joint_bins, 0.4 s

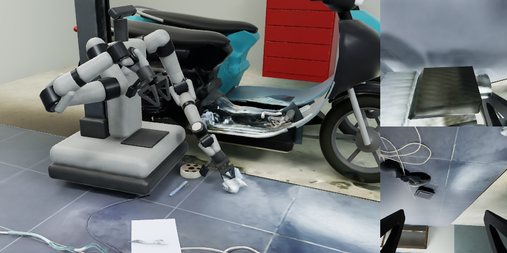R joints 50 77 112 -142 16 -67 -88, 278 -261 474, 58 -5 -81, 3 100 -3, 89. L joints -17 24 -60 -85 -98 9 -66, 455 84 48, 48 27 -84, -52 85 -3, 84. Camera 848 -1605 905, -31 89 -34, 94 33 0

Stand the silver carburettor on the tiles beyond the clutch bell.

128 128 128 128 128 128 128 252 128 127 128 130 128 128 129 120
